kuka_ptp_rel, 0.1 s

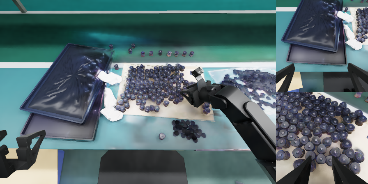R joints 0 32 17 -107 -33 12 52, 490 -183 51, 56 42 -71, 59 -81 -1, 38. L joints -30 -2 55 146 51 -25 -85, 277 323 200, 71 0 -70, 0 -100 0, 99. Torso joints 78. Base. Camera 218 25 522, 49 1 -87, 0 -100 -1

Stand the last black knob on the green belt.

R: PTP_REL {A1 0.87, A2 0.02, A3 0.00, A4 -0.69, A5 0.15, A6 -0.08, A7 -0.28}
R: GRIP(39.1)
L: GRIP(99.3)
